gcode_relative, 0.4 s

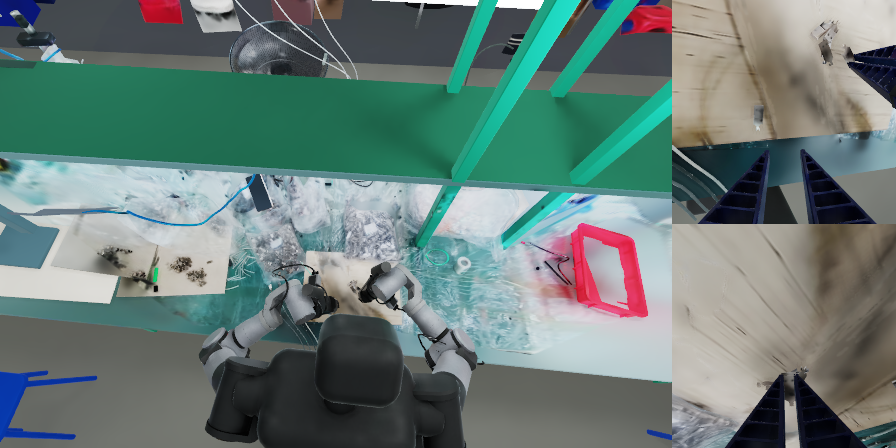R 385 -73 38, 11 20 -97, -85 53 2, 11. L 288 43 99, 19 -34 -92, 17 -91 37, 30. Camera 7 21 1367, 45 2 -89, 9 -100 2

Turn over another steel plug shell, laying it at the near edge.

T1 G91 G1 X-6.3 Y2.0 Z36.8 A10.8 B-6.4 C8.4 S0.0
T2 G91 G1 X16.3 Y-2.4 Z29.9 A-11.9 B6.7 C1.9 S30.2
